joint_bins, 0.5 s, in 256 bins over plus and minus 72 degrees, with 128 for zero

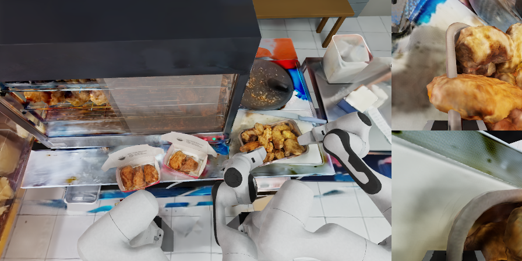R joints 56 -81 -104 -131 -66 111 -148, 363 -521 72, 6 42 -91, -20 89 40, 10. L joints 39 -87 -113 -126 -131 151 34, 317 -227 70, 59 -39 -71, 12 -83 55, 11. Camera -82 33 1100, 46 -2 -89, -4 -100 1

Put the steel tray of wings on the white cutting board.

129 127 125 129 126 129 128 0 130 129 125 131 125 131 131 0
